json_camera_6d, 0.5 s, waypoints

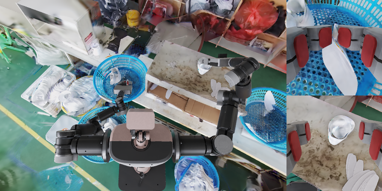R 454 -232 1068, 0 -24 97, 100 0 0, 106. L -161 -132 1549, 4 -40 92, 100 5 -2, 8. Camera 1028, 0 -47 -88
{"right": {"position": [0.454, -0.232, 1.068], "rotation": [-0.002, -0.970, -0.243, 1.000, -0.002, -0.003], "gripper": 0.106}, "left": {"position": [-0.161, -0.132, 1.549], "rotation": [0.041, -0.916, -0.399, 0.998, 0.054, -0.019], "gripper": 0.008}}

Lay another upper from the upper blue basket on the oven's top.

{"right": {"position": [0.454, -0.232, 1.068], "rotation": [-0.002, -0.970, -0.242, 1.000, -0.002, -0.003], "gripper": 0.106}, "left": {"position": [-0.091, -0.243, 1.450], "rotation": [0.200, -0.847, -0.493, 0.958, 0.275, -0.084], "gripper": 0.007}}
